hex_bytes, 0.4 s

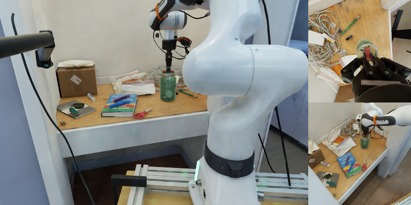R 80 301 1181, 0 100 0, -2 0 -100, 21. Camera 482, 0 39 92, 100 0 0

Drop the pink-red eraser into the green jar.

8007F280480B7FB7FDF5B
